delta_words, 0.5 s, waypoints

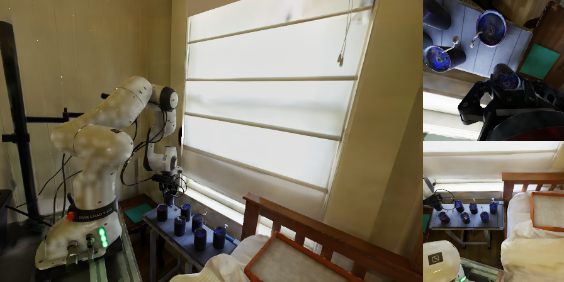R -235 630 1019, 0 100 0, -94 0 35, 62. Camera 556, 2 22 97, 100 -7 0

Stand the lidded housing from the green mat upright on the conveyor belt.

R right 19 down 14 near 15 ccw 1 close 41
